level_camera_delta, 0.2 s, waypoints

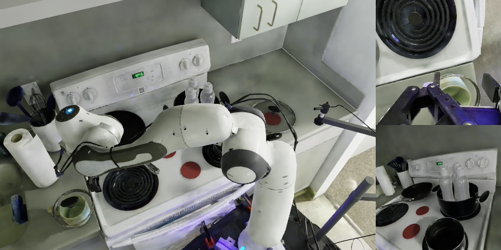R -316 950 537, 3 100 -5, 18 -6 -98, 64. Camera 1147, 0 76 65, 100 0 0

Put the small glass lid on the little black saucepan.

R450490490503487501501
